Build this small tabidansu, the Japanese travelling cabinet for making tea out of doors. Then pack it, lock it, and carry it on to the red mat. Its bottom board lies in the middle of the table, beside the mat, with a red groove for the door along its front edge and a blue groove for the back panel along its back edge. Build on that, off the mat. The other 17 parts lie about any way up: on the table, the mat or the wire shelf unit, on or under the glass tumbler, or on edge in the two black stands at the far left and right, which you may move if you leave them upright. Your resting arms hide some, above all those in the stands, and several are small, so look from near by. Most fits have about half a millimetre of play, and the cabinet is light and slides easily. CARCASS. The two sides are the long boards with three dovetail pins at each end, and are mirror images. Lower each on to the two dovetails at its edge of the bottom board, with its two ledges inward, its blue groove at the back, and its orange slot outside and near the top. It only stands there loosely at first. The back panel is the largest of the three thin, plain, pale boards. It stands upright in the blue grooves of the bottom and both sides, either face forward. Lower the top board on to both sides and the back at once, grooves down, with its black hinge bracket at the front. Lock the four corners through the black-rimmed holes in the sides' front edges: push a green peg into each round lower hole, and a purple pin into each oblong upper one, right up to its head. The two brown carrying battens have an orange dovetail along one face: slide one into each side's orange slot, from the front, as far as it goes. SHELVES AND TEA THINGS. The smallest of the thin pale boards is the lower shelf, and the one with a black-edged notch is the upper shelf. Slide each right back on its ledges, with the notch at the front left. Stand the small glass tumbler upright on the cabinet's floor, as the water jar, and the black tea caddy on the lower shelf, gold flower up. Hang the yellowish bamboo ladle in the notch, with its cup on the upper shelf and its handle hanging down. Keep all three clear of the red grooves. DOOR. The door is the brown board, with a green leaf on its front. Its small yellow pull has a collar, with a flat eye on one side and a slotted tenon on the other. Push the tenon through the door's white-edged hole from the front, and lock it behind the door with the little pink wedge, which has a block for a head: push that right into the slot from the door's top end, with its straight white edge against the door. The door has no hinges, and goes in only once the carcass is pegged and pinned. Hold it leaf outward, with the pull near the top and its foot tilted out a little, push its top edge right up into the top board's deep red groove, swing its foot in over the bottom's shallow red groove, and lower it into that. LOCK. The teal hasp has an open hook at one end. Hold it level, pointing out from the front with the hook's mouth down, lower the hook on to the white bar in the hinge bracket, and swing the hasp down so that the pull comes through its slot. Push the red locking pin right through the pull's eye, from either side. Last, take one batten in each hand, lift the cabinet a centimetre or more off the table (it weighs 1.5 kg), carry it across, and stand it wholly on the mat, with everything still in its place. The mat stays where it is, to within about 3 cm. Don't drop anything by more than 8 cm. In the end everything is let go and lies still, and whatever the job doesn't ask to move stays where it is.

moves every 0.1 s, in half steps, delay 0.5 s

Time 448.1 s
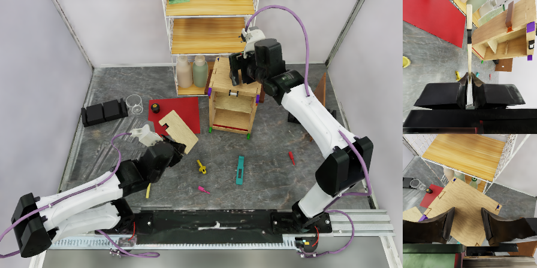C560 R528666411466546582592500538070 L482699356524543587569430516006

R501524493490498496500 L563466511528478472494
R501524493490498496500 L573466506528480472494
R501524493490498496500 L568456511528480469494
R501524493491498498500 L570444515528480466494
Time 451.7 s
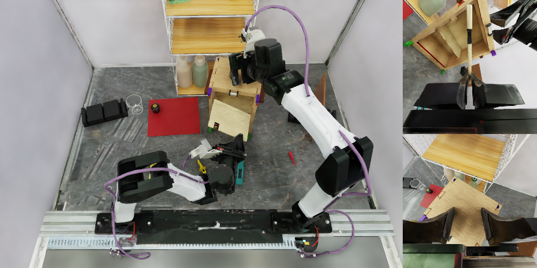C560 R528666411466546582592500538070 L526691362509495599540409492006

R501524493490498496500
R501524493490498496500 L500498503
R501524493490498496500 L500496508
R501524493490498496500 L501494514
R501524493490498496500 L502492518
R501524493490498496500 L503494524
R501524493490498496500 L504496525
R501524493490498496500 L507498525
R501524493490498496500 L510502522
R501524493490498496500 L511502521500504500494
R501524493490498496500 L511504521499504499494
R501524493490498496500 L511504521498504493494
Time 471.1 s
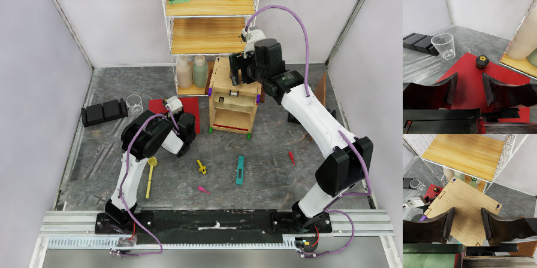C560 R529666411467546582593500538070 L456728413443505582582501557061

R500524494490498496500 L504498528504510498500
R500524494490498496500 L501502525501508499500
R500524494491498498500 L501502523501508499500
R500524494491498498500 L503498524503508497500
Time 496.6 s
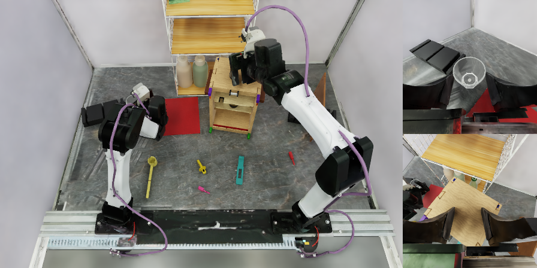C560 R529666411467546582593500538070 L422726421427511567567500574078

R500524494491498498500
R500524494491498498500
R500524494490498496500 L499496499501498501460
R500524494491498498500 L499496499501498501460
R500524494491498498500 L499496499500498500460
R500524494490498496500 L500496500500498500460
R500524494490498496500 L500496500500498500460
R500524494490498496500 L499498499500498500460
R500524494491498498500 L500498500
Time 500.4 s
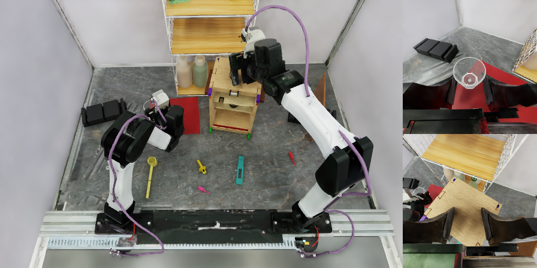C560 R529666411467546582593500538070 L445721409438510578578504562059

R500524494491498498500 L571492454503526500490
R500524494491498498500 L559492465503522500490
R500524494490498496500 L565494464504524498490
R500524494490498496500 L563498463503524500490
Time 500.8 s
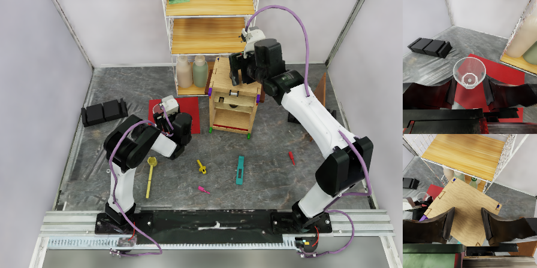C560 R529666411467546582593500538070 L455720404447509584585503553059

R500524494490498496500 L576500455501530499490
R500524494491498498500 L565498464501526499490
R500524494491498498500 L568496464501528499490
R500524494490498496500 L569498465501528499490
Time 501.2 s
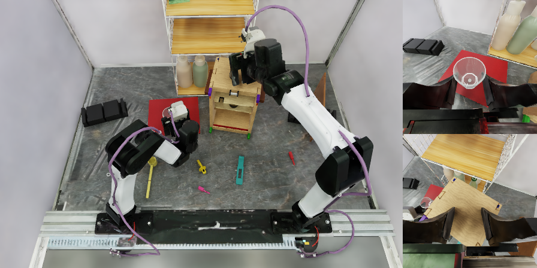C560 R529666411467546582593500538070 L466719399456508590590502544059

R500524494490498496500 L583500459501534499490
R500524494491498498500 L570500464501530499490
R500524494491498498500 L573502464500532500490
R500524494490498496500 L572502465499532499490
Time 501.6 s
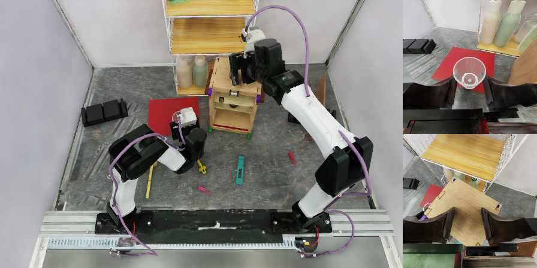C560 R529666411467546582593500538070 L476718393467508594594501533059

R500524494491498498500 L586502459499536499490
R500524494491498498500 L575502465499532499490
R500524494490498496500 L579502466499532499490
R500524494490498496500 L582502469497532500490
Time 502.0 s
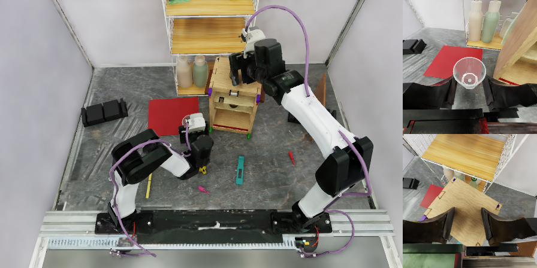C560 R529666411467546582593500538070 L486718388478508597598501522059

R500524494491498498500 L596502463497534500490
R500524494491498498500 L583504468497530500490
R500524494491498498500 L585510472497532503490
R500524494490498496500 L578516479496530504490
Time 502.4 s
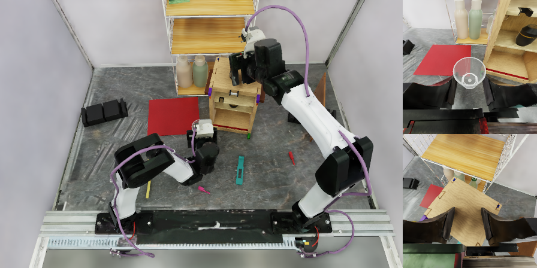C560 R529666411467546582593500538070 L495718383491509599600500509059

R500524494490498496500 L583520480496530504490
R500524494491498498500 L567524483495526506490
R500524494491498498500 L558530493496522507490
R500524494490498496500 L547532505496518507490
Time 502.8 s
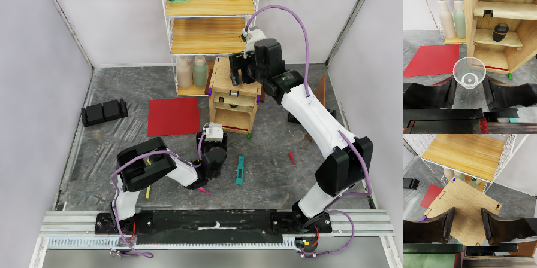C560 R529666411467546582593500538070 L506716378503509600600498497059

R500524494490498496500 L546530512496518507490
R500524494491498498500 L536528508498516509490
R500524494491498498500 L529526510499514507490
R500524494490498496500 L519526515499510507490
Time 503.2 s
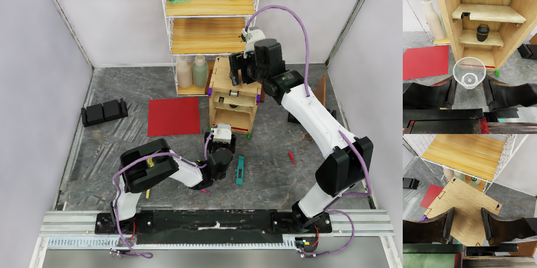C560 R529666411467546582593500538070 L515715377511510599599497489059

R500524494490498496500 L518524519497508506490
R500524494491498498500 L515522522499508504490
R500524494490498496500 L514520521499508504490
R500524494490498496500 L514524518499508504490
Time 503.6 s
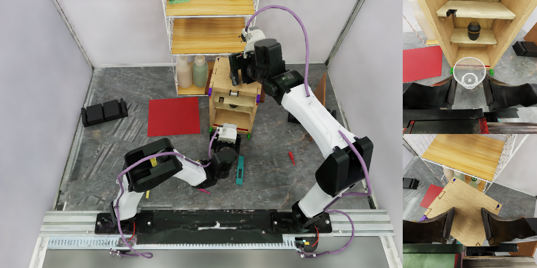C560 R529666411467546582593500538070 L519716378516510598599498484059

R500524494491498498500 L512524516500508506490
R500524494490498496500 L513522512500506506490
R500524494490498496500 L513520509500506506490
R500524494490498496500 L513518506499506504490
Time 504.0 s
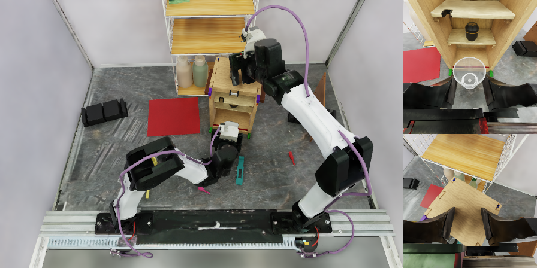C560 R529666411467546582593500538070 L520716381517511598599498483059

R500524494491498498500 L510518504499506504490
R500524494491498498500 L509520505499506504490
R500524494490498496500 L507520504499506504490
R500524494490498496500 L507516504500506503490
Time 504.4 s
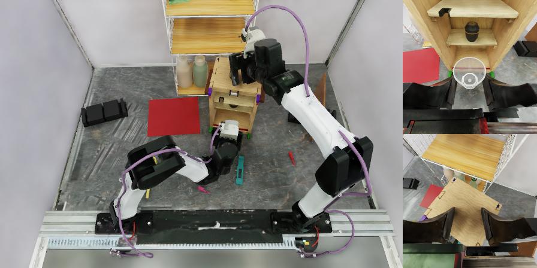C560 R529666411467546582593500538070 L521717382517511598599499483059

R500524494491498498500 L506508503
R500524494490498496500 L506498503
R500524494490498496500 L504492501
R500524494490498496500 L503492503
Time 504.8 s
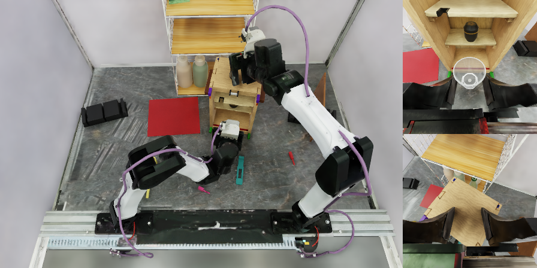C560 R529666411467546582593500538070 L521718382518512598598500482059

R500524494491498498500 L501494501
R500524494490498496500 L499498501
R500524494490498496500
R500524494490498496500
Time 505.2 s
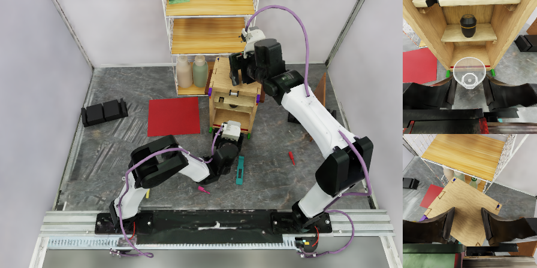C560 R529666411467546582593500538070 L522720382520513597598501480059

R500524494491498498500
R500524494491498498500
R500524494490498496500 L500502506
R500524494490498496500 L501502514
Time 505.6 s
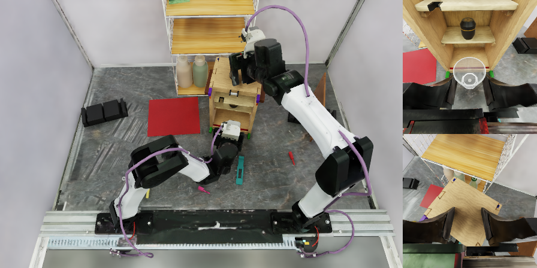C560 R529666411467546582593500538070 L522719383520511597598500480059

R500524494491498498500 L504500522501498499490
R500524494491498498500 L504498528
R500524494490498496500 L507498528
R500524494491498498500 L508498526
R500524494490498496500 L508496518
R500524494491498498500 L508500515
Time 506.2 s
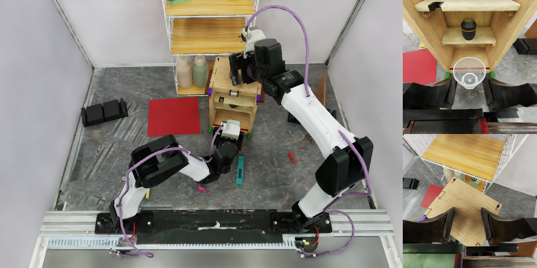C560 R529666411467546582593500538070 L522719384519511598598500481059

R500524494491498498500 L508502512500502500490
R500524494490498496500 L508504510
R500524494490498496500 L506506511
R500524494490498496500 L506504514
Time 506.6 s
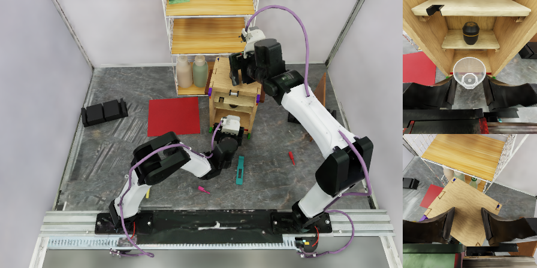C560 R529666411467546582593500538070 L523719389518510598598499482059

R500524494491498498500 L506500511
R500524494490498496500 L505500513
R500524494491498498500 L506502511
R500524494491498498500 L506502508
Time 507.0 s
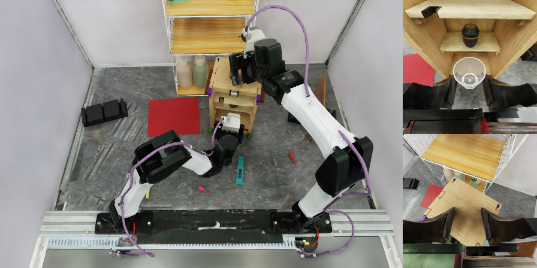C560 R529666411467546582593500538070 L523720391518510598598499482059

R500524494490498496500 L504502504
R500524494490498496500
R500524494491498498500 L504498498
R500524494491498498500 L503498500
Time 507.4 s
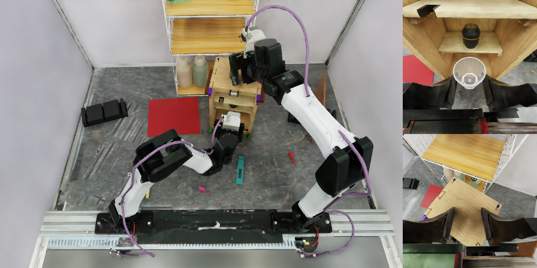C560 R529666411467546582593500538070 L523720393518510598598499482059

R500524494491498498500 L503498500
R500524494490498496500
R500524494490498496500
R500524494490498496500
R500524494491498498500
R500524494490498496500
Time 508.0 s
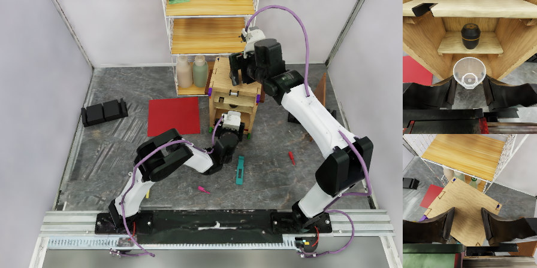C560 R529666411467546582593500538070 L524721393518510598598499482059

R500524494490498496500
R500524494491498498500
R500524494491498498500 L502500504
R500524494491498498500 L503500511
R500524494490498496500 L504500517
R500524494490498496500 L502504521
R500524494491498498500 L500512521
R500524494491498498500 L501516525
R500524494490498496500 L503514532
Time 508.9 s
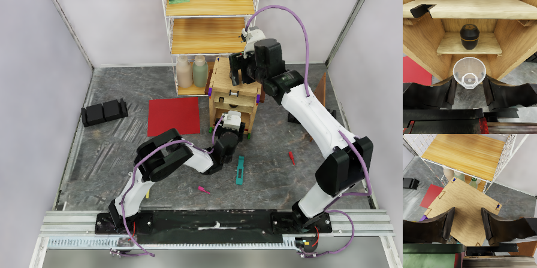C560 R529666411467546582593500538070 L524720394519510598598498481059

R500524494490498496500 L505514537
R500524494490496496500 L502514540
R498524493491496498500 L502512542497504503490
R498524493490496496500 L501512547497506503490
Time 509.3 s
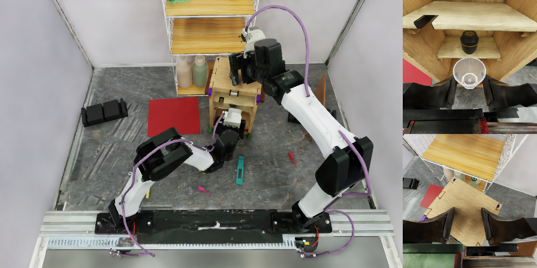C560 R529666411467546582593500538070 L525718395518509598598497482059

R498524493491496495500 L501510550497506503490
R498524493491496495500 L499510545499506501490
R498524493490496496500 L499508545
R498524493491496498500 L499506545
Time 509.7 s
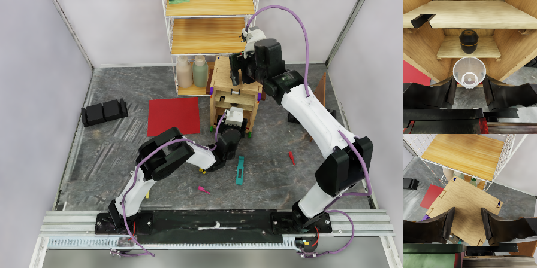C560 R529666411467546582593500537070 L526719397517509598599499483059

R500524492491496498500 L499506545
R501524493493496496500 L497506545
R501524493493498496500 L497508545
R501524493490498496500 L495508541
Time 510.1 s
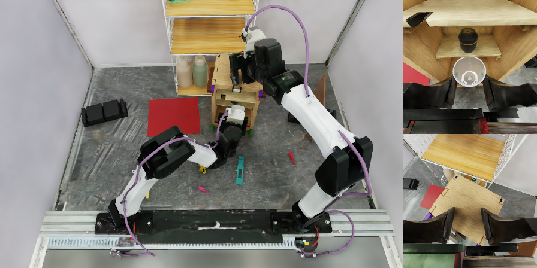C560 R529666411467546582593500537070 L527720399517509598599500483059

R501524493493498496500 L495510538
R501524493491498498500 L493506537
R501522493493498496500 L493504537
R501524493491498495500 L493500534
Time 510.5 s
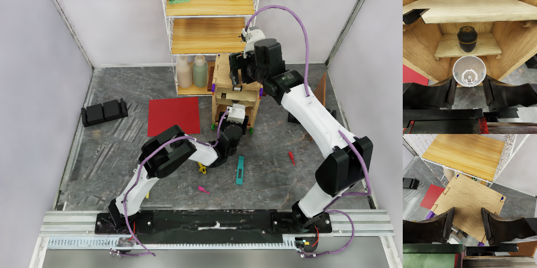C560 R528666411466546582593500538070 L527720401517510598598501482059

R501524493493498496500 L495500514
R501522493493498496500 L508502497
R501522493493498496500 L510502495
R501522493493498496500 L508502494
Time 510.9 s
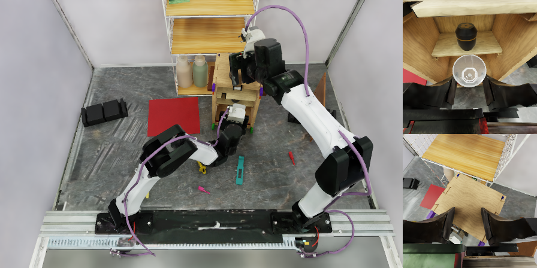C560 R528666411466546582592500538070 L527722405519510598598500481059

R501522493493498496500 L507500495
R501524493491498495500 L507500495
R501524493491498498500 L504500496
R501522493493498496500 L504500496
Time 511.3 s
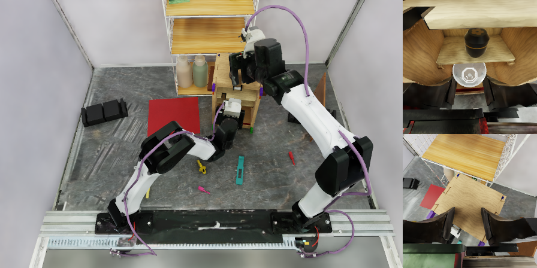C560 R528666411466546582592500538070 L525722408518510598598500482059

R501522493493498496500 L503500497
R501524493491498495500
R501522493493498496500
R501524493491498495500
R501522493493498496500
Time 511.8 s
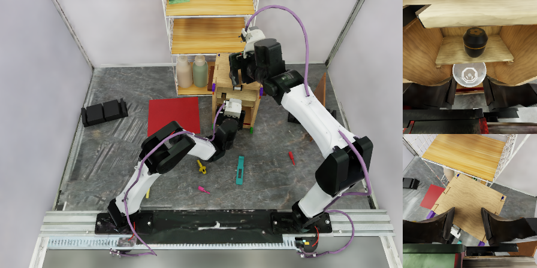C560 R528666411466546582592500538070 L525722407518510598598500482059

R501524493493498496500
R501524493491498498500
R501524493491498495500
R501522493493498496500 L499500501499500501514
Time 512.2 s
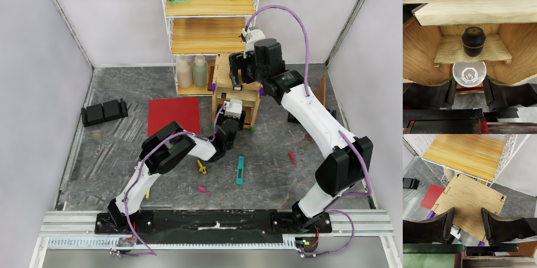C560 R528666411466546582592500538070 L526722407519510598598500481059

R501524493493498496500 L500500500500500500509
R501522493493498496500 L500500500500500500508
R501524493493498496500 L499504499
R501522493493498496500 L496508499
R501522493493498496500 L496508499
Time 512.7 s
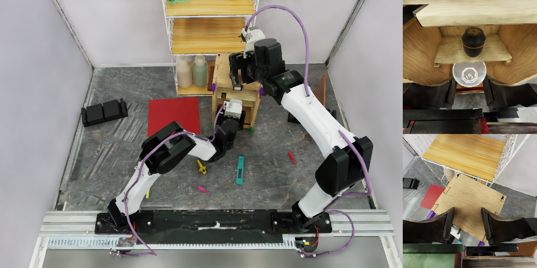C560 R528666411466546582592500538070 L526722407519510598598500481059

R501524493493498496500 L497508497
R501524493491498498500 L496508499
R501524493493498496500 L496508499
R501524493491498495500 L496508499
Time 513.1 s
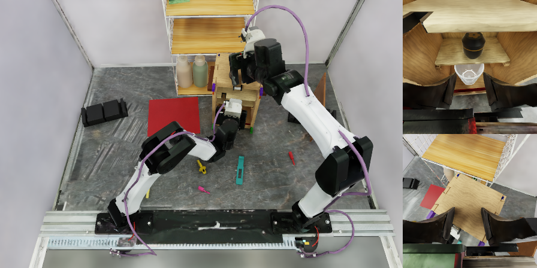C560 R528666411466546582592500538070 L526721407519508598598498481067

R501524493491498495500 L496508499
R501522493493498496500 L497506500
R501522493493498496500 L499504499
R501524493493498496500
R501522493493498496500
R501522493493498496500
R501524493493498496500
R501524493491498495500
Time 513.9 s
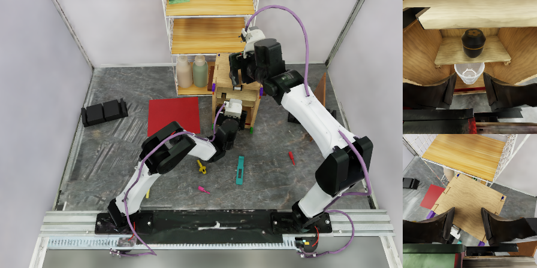C560 R528666411466546582592500538070 L526722407519510598598499481067

R501522493491498498500
R501522493493498496500
R501522493493498496500
R501522493493498496500
R501524493490498496500
R501524493491498495500
R501522493493498496500 L500500503
R501522493493498496500 L502500507
R501522493493498496500 L502500510
R501524493493498496500 L504500514
R501524493493498496500 L505500513500500500460
R501524493493498496500 L506500508500500500460
R501522493493498496500 L505504507499500501460
R501524493493498496500 L505504507500500500460
R501522493493498496500 L505504507500500500460
R501524493493498496500 L503504506
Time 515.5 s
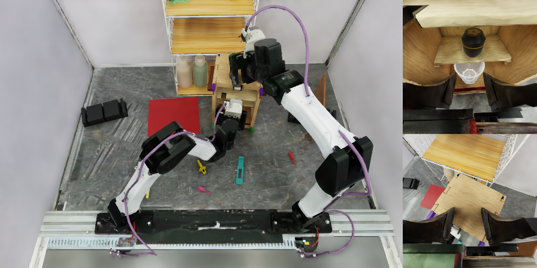C560 R528666411466546582592500538070 L526721407519510598598499481057

R501524493493498496500 L502504504
R501522493493498496500 L500504503
R501522493493498496500 L499504501
R501522493493498496500 L499504501
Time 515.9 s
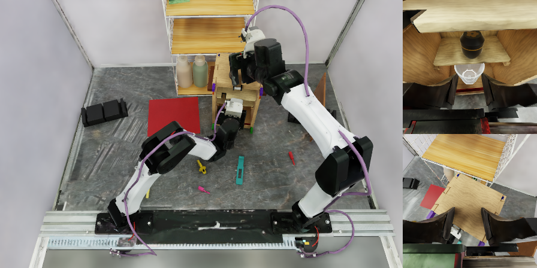C560 R528666411466546582592500538070 L527721408519510598598500481057

R501524493493498496500 L499504501
R501524493491498498500
R501522493493498496500
R501522493493498496500
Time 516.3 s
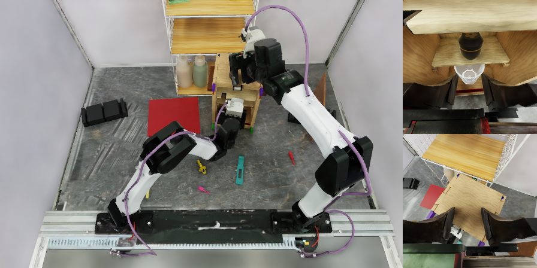C560 R528666411466546582592500538070 L527721408519510598598500481057

R501522493493498496500
R501524493493498496500
R501522493493498496500
R501522493493498496500
R501524493493498496500 L500502503
R501524493493498496500 L502502504
R501522493493498496500 L505502507
R501524493493498496500 L507502507
R501524493493498496500 L507502507
R501524493493498496500 L506502505
R501522493493498496500 L506502505
R501524493491498498500 L506502505
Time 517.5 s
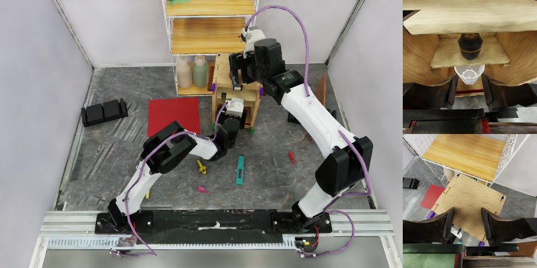C560 R528666411466546582592500538070 L528721409519509598598499481057

R501522493493498496500 L504502504
R501522493493498496500
R501522493493498496500
R501522493493498496500
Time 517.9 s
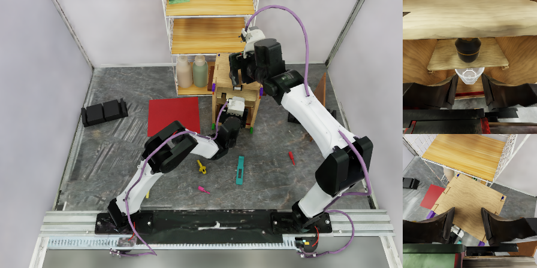C560 R528666411466546582592500538070 L529721410519509598598499481057

R501524493493498496500
R501524493493498496500
R501522493493498496500
R501522493493498496500
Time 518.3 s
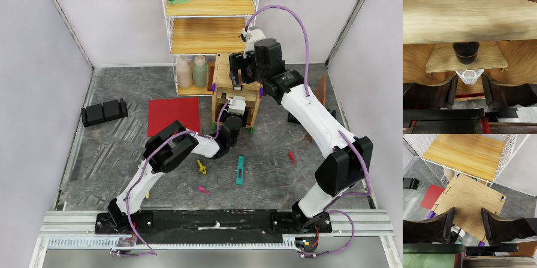C560 R528666411466546582592500538070 L529721411519509598598499481057

R501522493493498496500
R501524493491498498500
R501522493493498496500
R501524493493498496500
R501524493493498496500
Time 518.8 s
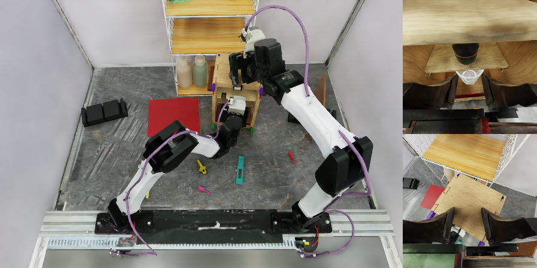C560 R528666411466546582592500538070 L530721411519509598598499481057

R501524493491498498500 L497502497499500501514
R501524493493498496500 L497502497499500501512
R501522493493498496500 L497502497499500501511
R501524493493498496500 L500492500
R501524493493498496500 L501484501504500493500
R501522493493498496500 L501484501504500493500
R501524493491498498500 L503484497504500493500
R501524493493498496500 L501484493504500493500
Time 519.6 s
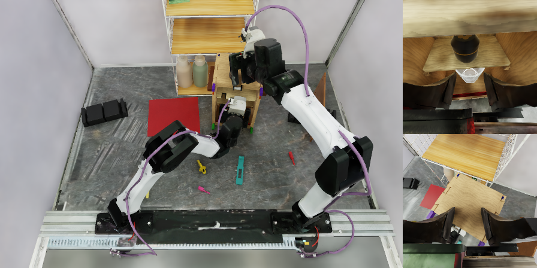C560 R528666411466546582592500538070 L529723410519512597598502481069

R501522493493498496500 L499486483503500494500
R501524493493498496500 L499484475503500494500
R501524493491498498500 L498476466504500493500
R501522493493498496500 L498464463507500493500
R501522493493498496500 L502450450509500490500
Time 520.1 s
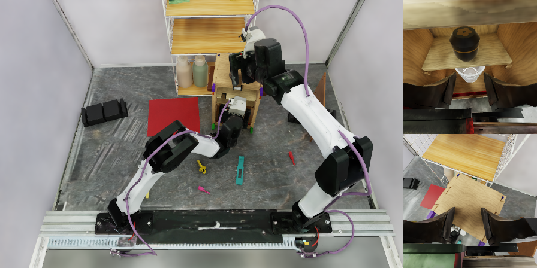C560 R528666411466546582592500538070 L529724410519513597598502481069

R501524493493498496500 L503446443509498490500
R501522493493498496500 L503448452509498490500
R501522493493498496500 L501448460508496488500
R501524493491498498500 L497450468508494488500
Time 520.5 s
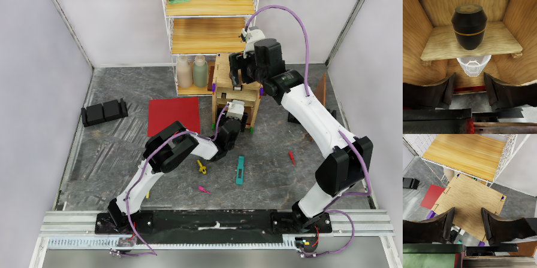C560 R528666411466546582592500538070 L526728407519515597598504481069

R501524493491498498500 L494454471508494488500
R501522493493498496500 L497454470508496488500
R501522493493498496500 L500456473507496490500
R501524493493498496500 L502458477507496490500
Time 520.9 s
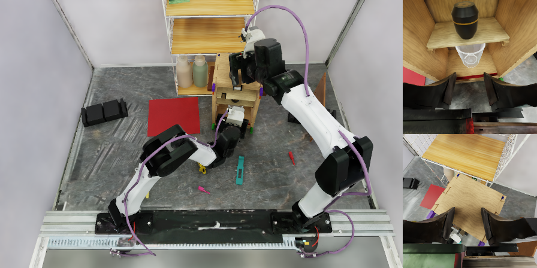C560 R528666411466546582592500538070 L526726399521515597598504479069

R501524493493498496500 L502458480507496490500
R501522493493498496500 L499460477507496490500
R501524493493498496500 L499462477507496490500
R503524494493498496500 L501462482507496490500
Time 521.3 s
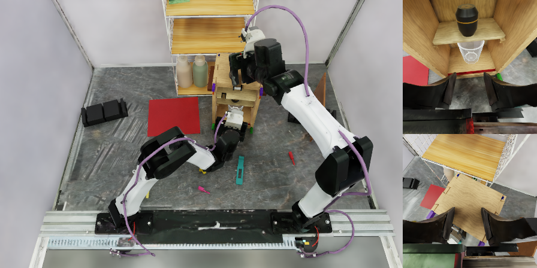C560 R528666411466546582592500538070 L525726396520515597598504479069

R501522493493498496500 L504460487507496490500
R501522493493498496500 L505462491507496490500
R501522493493498496500 L504462493507496493500
R501522493493498496500 L504464493507496493500
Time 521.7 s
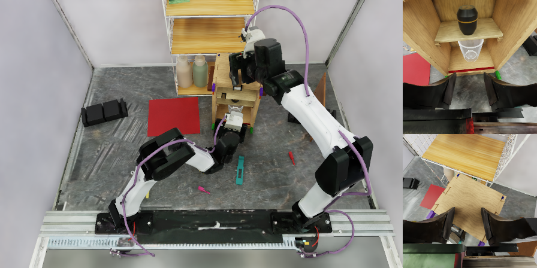C560 R528666411466546582592500538070 L524725393520515597598503480069

R501524493493498496500 L504464493507498493500
R501524493493498496500 L505466494505498491500
R501524493493498496500 L501478496504498496500
R501522493493498496500 L499492499
